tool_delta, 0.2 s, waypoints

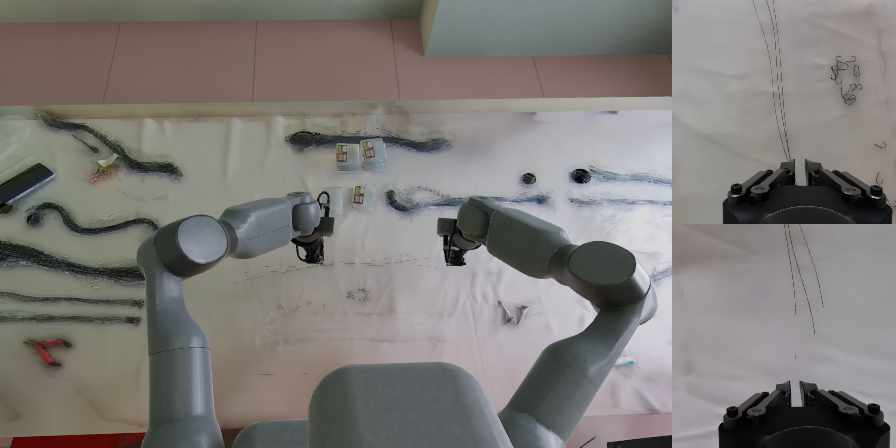R 339 1252 465, 0 100 1, 10 -1 100, 12. L -18 1242 464, 20 98 -2, -9 0 -100, 13. Camera 1312, 2 91 42, 100 -2 0

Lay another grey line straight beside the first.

R530497520500500500502 L500500501500500498501
